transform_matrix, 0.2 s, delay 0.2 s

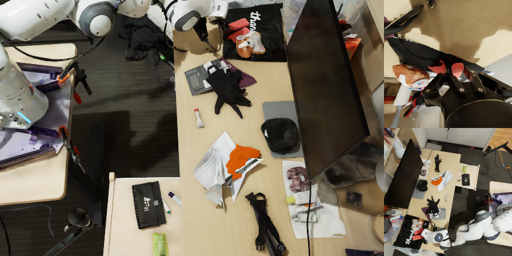R 814 383 34, 57 21 -79, -34 94 1, 43. Camera 524 -660 1140, 6 44 -90, 99 -10 1
matrix: -0.748 -0.337 0.572 0.814 -0.264 0.941 0.210 0.383 -0.609 0.006 -0.793 0.034; gripper: 0.043

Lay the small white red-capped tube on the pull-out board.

matrix: -0.740 -0.348 0.576 0.814 -0.277 0.938 0.210 0.387 -0.613 -0.004 -0.790 0.037; gripper: 0.052
